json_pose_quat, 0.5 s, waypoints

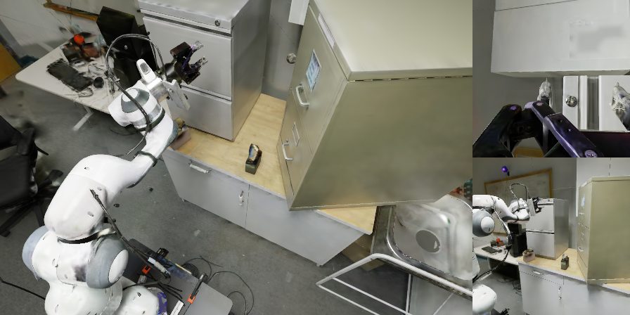R 701 111 636, 91 -34 25, 27 3 -96, 60. Camera 108 -355 1104, 50 28 -82, 50 -87 0
{"arm": {"position": [0.701, 0.111, 0.636], "rotation": [0.490, -0.319, 0.525, -0.619], "gripper": 0.060}}

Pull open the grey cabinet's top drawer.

{"arm": {"position": [0.756, 0.131, 0.656], "rotation": [0.515, -0.319, 0.502, -0.618]}}
